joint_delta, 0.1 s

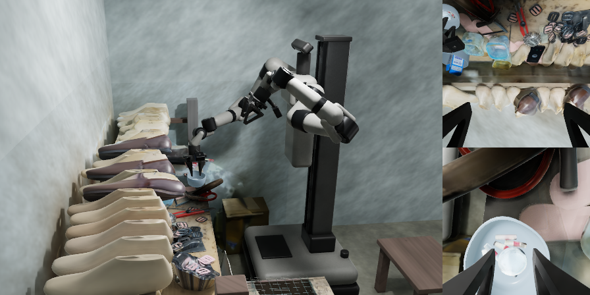R joints -27 25 -46 -98 -37 32 -77, 462 -13 67, -3 25 -97, 98 21 2, 36. L joints 51 84 116 -134 27 -68 -92, 276 247 407, 57 -3 -82, 2 100 -2, 89. Camera 512 1806 859, -9 -94 -34, -100 9 0

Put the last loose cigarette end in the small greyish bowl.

R459533472469484448480499
